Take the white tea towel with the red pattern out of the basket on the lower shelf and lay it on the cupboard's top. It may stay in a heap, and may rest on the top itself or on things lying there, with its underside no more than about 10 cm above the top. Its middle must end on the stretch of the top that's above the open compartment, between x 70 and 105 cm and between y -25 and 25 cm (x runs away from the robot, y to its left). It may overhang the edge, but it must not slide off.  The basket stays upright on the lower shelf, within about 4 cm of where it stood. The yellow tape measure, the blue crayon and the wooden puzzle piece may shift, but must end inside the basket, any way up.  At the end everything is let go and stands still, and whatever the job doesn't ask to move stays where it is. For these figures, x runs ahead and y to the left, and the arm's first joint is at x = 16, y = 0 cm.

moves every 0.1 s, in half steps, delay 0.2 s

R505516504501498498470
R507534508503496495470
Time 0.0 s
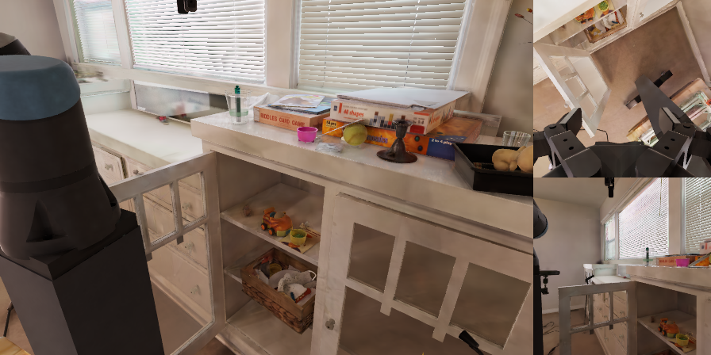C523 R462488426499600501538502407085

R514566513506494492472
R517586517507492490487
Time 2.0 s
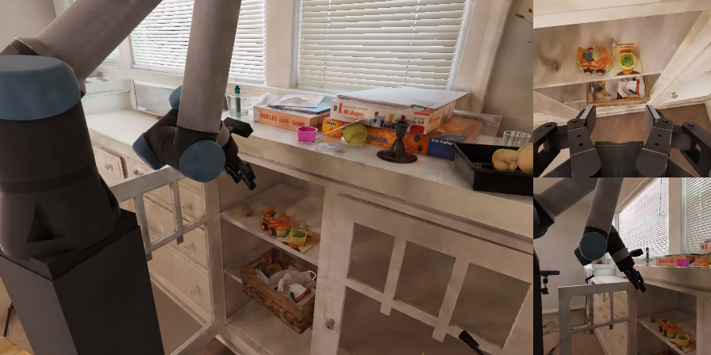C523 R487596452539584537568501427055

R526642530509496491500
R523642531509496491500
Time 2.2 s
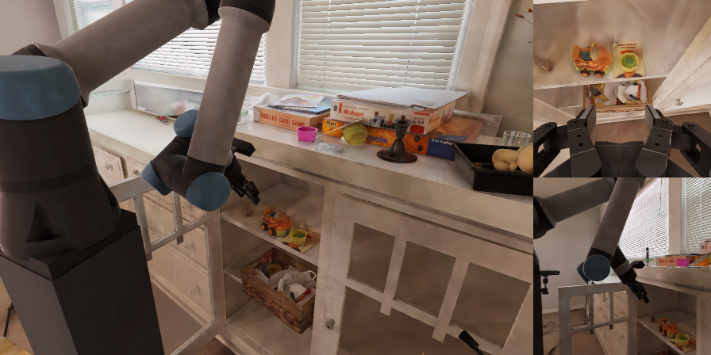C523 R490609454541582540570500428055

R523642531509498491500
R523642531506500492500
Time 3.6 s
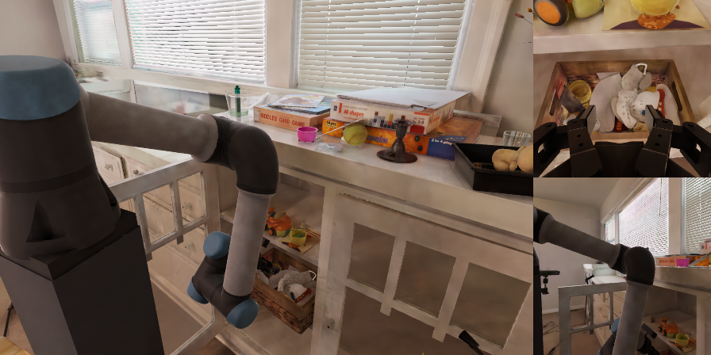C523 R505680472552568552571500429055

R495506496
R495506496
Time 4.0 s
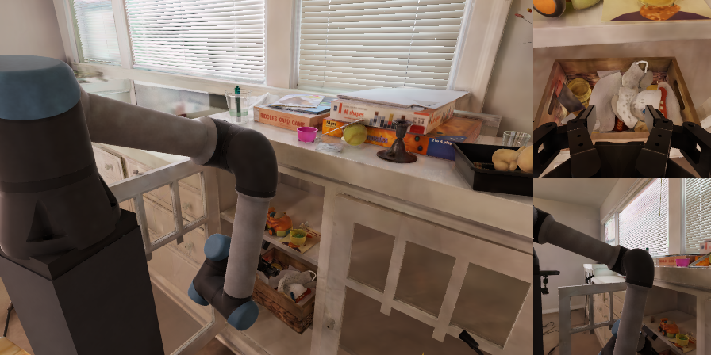C523 R504681472552568552571500429055

hold
R506514505
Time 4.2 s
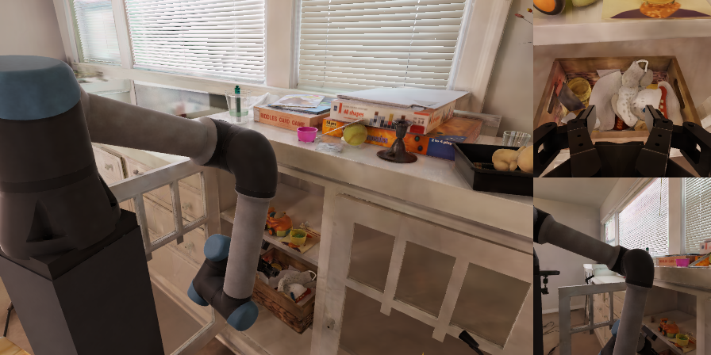C523 R504681472552568551571500429055

R514530513
R527552523
R535566530501502498500
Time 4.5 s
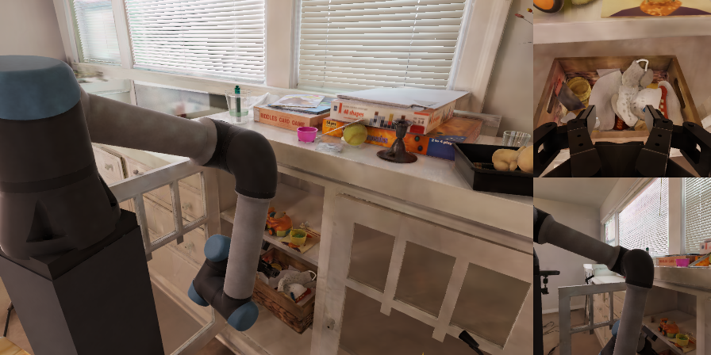C523 R505684473552569551571500429055

R538572533
R538570533
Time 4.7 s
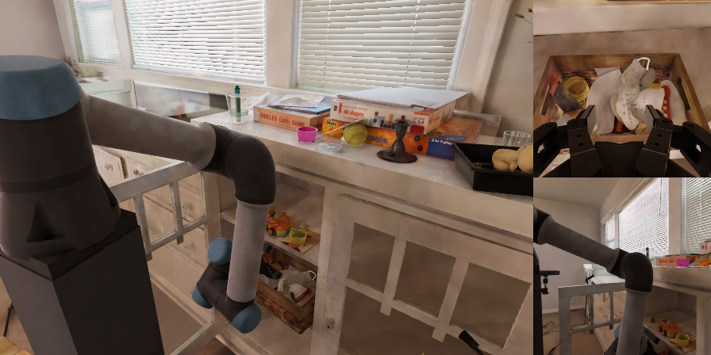C523 R508689475552568551570500429055

R529554527
R527542523
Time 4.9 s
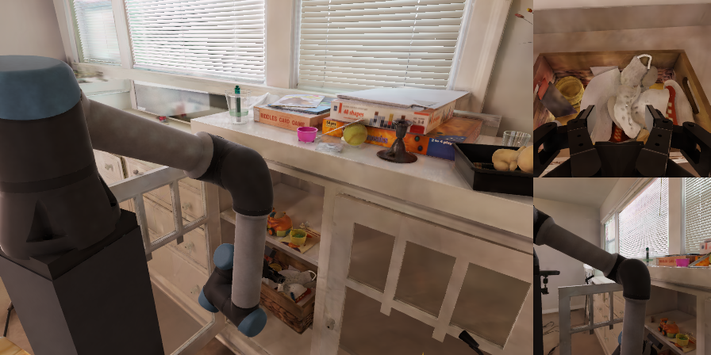C523 R512696478552568551570500429055

R520530518
R518526517
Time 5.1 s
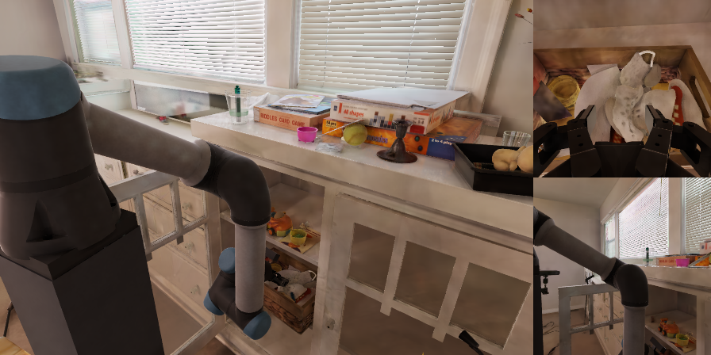C523 R514700480552568551570500429055

R517522515
R517522517
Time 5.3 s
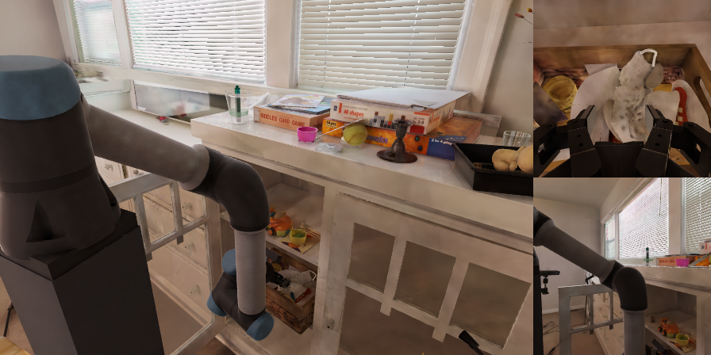C523 R516703482553568551570500429055

R517520517
R515518516
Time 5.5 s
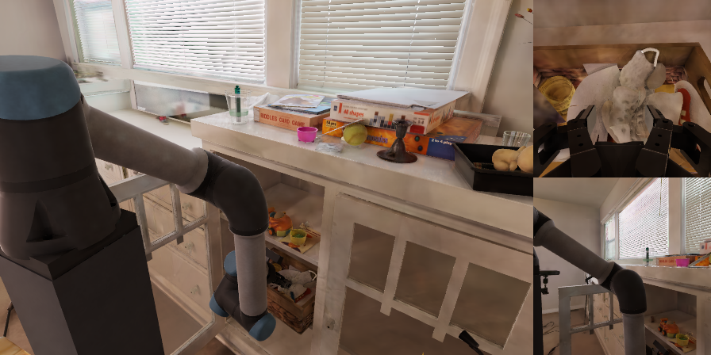C523 R517705483553568551570500429055

R510512507
R504506502
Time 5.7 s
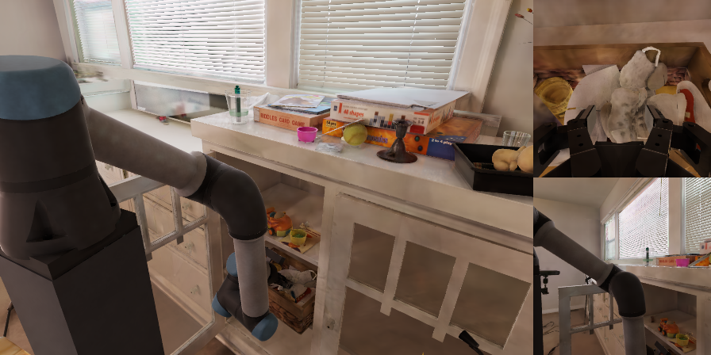C523 R519706485553568551570500429055

R499502497499502502460
R498502499499502502460
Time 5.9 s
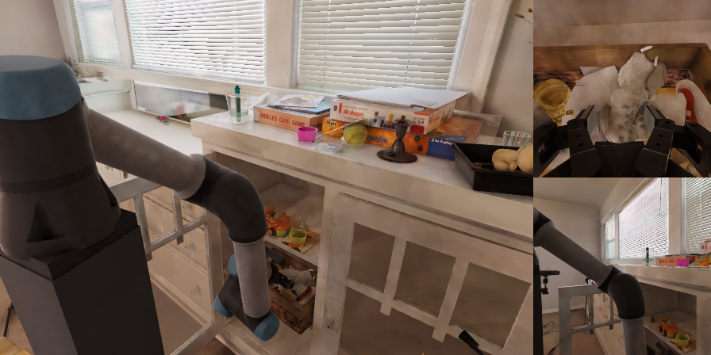C523 R519707485553568551570500429055

R500502500500500500460
R501500503500500500461
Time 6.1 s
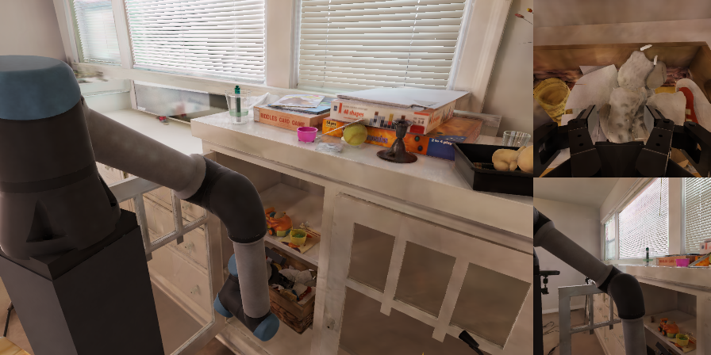C523 R519707485553568551569500428039

R502500501500500500471
R500500500500500500471
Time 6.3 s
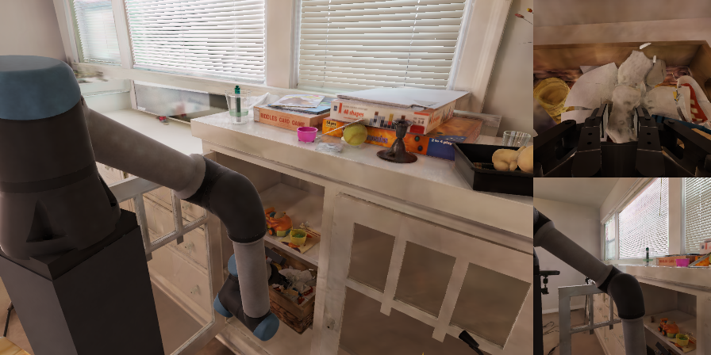C523 R519707485553568551570500428029

R500498500500500500471
hold
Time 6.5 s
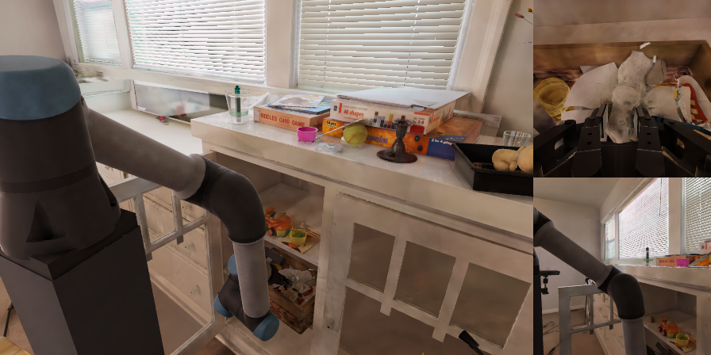C523 R519707485553568551570500428029

hold
hold
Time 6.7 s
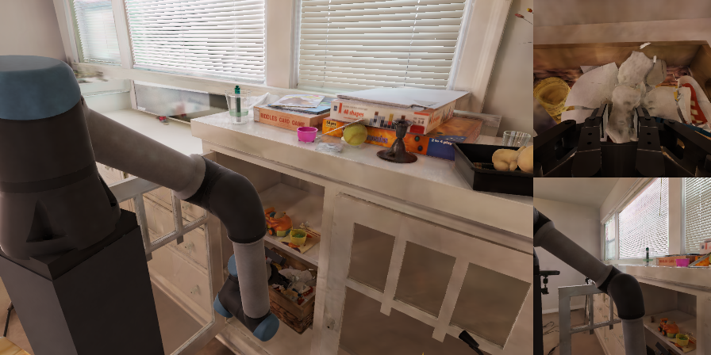C523 R519707485553568551569500428029

hold
hold
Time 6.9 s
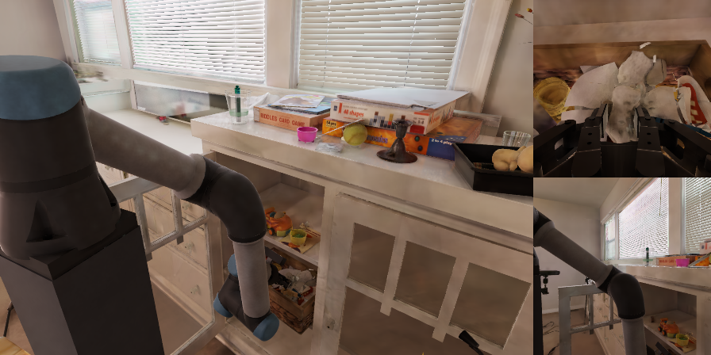C523 R519707485553568551569500428029

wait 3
R502484501
R502468501504500497490
R500456500
R500456500
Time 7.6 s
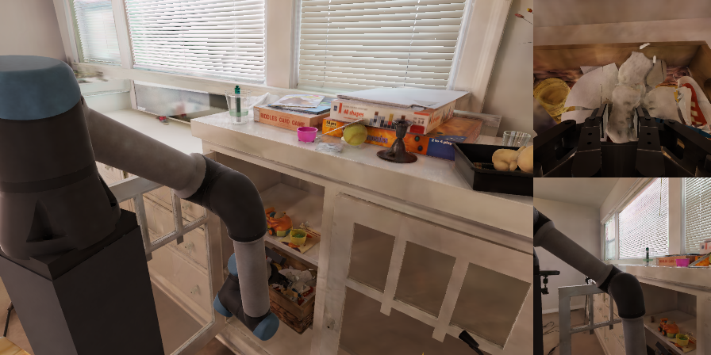C523 R519705485553568551569500428029

R500458500
R500460500
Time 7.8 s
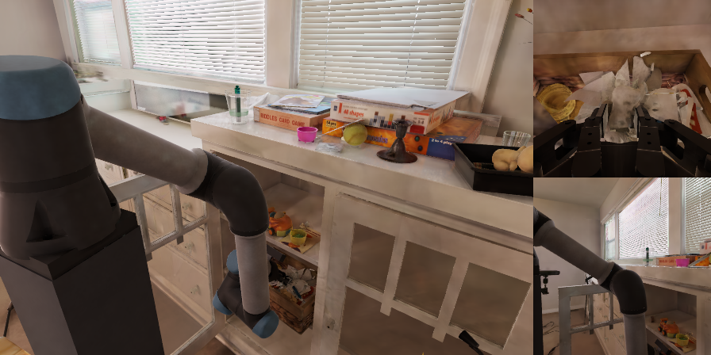C523 R519701485553567552569500428029

R500460500
R500458500
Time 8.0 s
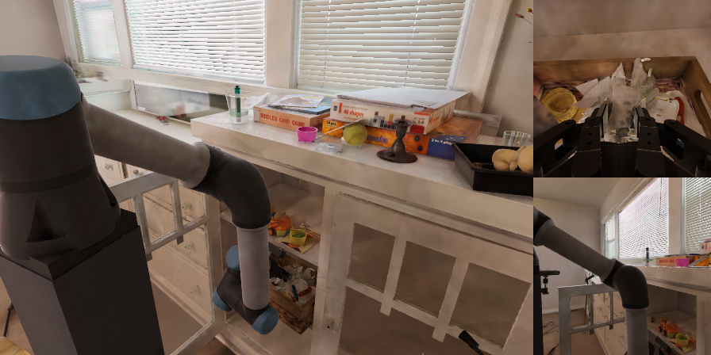C523 R518698485553567552569500428029

R500458500
R501458498
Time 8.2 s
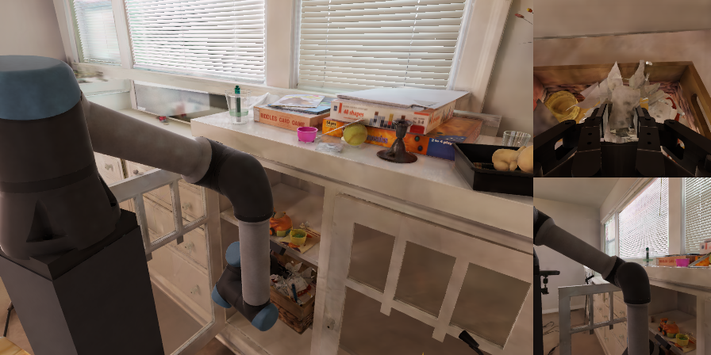C523 R518694484553567552569500428029

R501464498
R500466500
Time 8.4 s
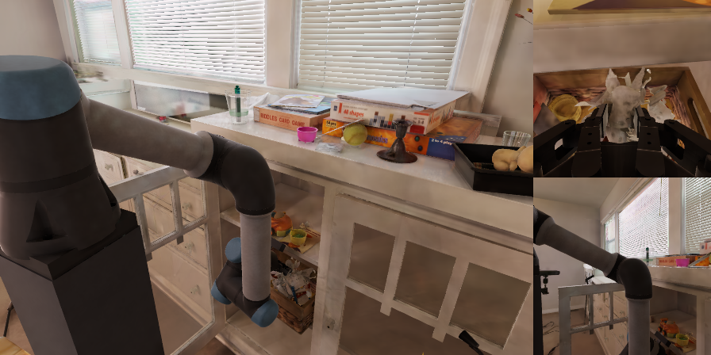C523 R518690484553567552569500428029

R500480500
R500490500
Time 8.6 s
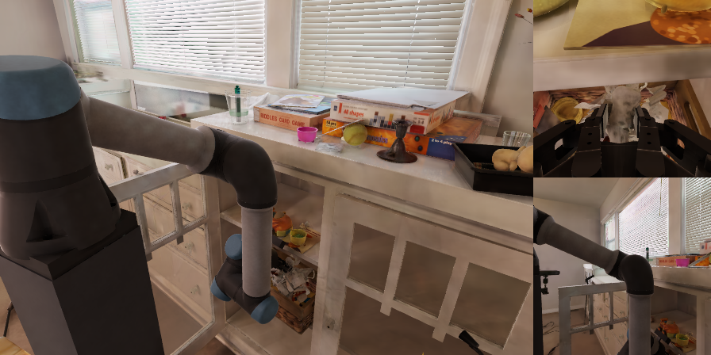C523 R518688484553567552569500428029

hold
hold
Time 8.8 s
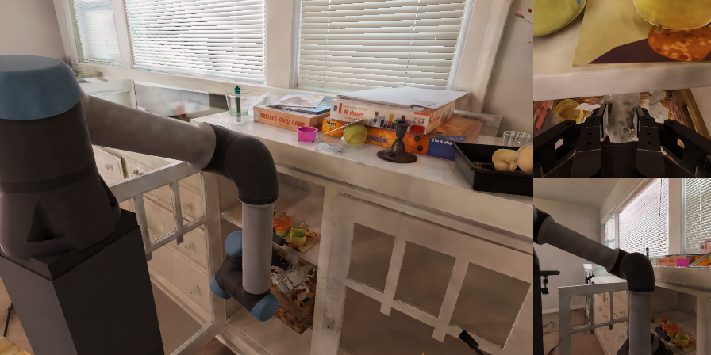C523 R518686484553567552569500428029

hold
hold
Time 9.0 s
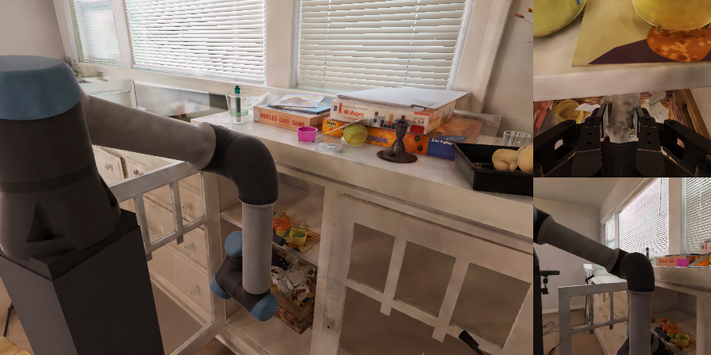C523 R518686484553567552569500428029

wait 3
R493486492
R487472485
R479458475
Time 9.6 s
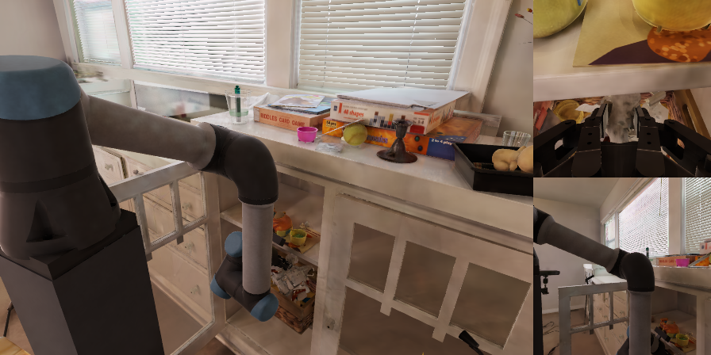C523 R518686484553567552570500428029

R478452472
R470454464
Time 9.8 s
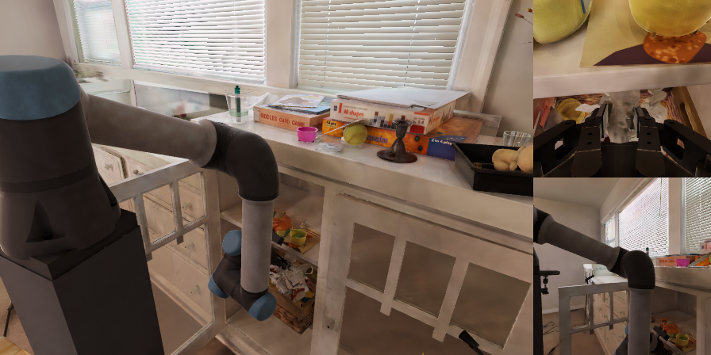C523 R516682482553567552569500428029

R468458461
R458470449
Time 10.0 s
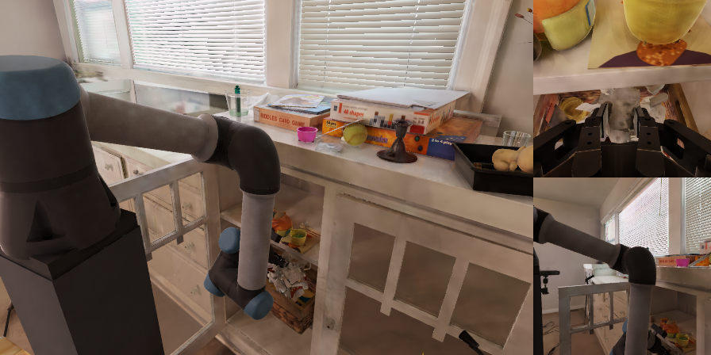C523 R513678479553567552569500428029

R452478442
R447480438
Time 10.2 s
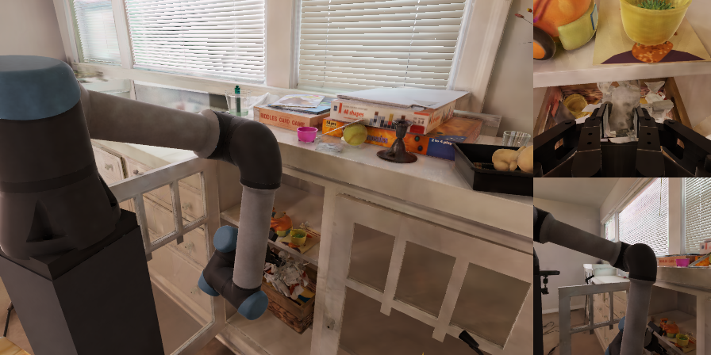C523 R510675474553567552569500428029

R446478437
R440468430
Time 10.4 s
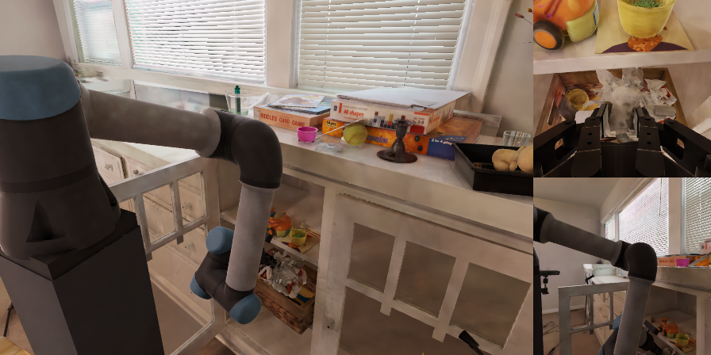C523 R505673469554567552569500428029

R436458426
R433446422
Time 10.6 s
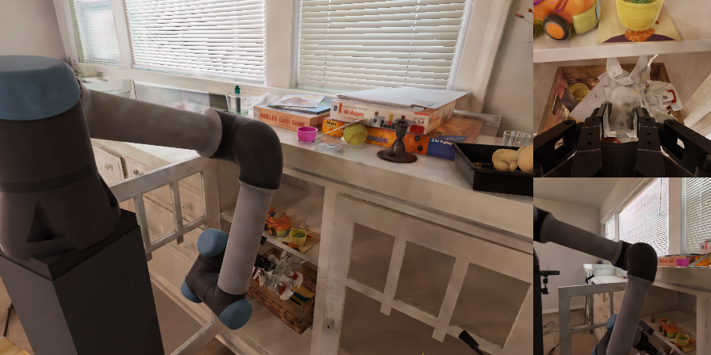C523 R500670463554567552569500428029

R436438426
R443418438
